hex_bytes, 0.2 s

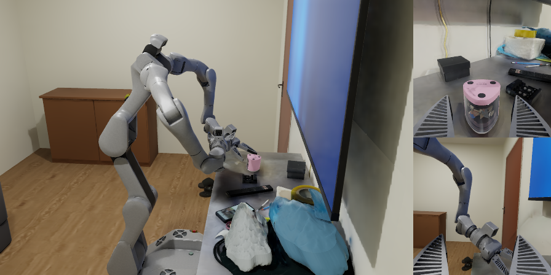R 78 637 1792, 10 0 99, 99 -3 -10, 119. L 239 815 1922, 65 33 -69, -73 0 -69, 108. Base. Camera 887, 0 34 94, 100 0 0

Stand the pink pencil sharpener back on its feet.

80080080080080080000077C8058218097E68051A8800800800
